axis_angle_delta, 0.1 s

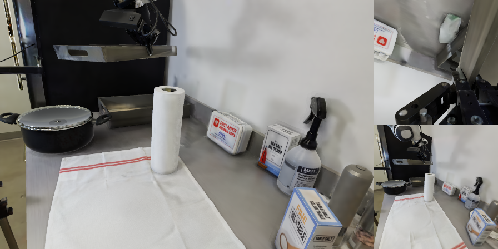R 683 231 372, 45 29 -84, -52 85 1, 9. Camera 337 -531 448, 54 75 -39, 83 -55 9

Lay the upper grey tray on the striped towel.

position: -3.1 -3.6 0.2; rotation: 0.11 0.09 0.99 10.9; gripper: 0.0
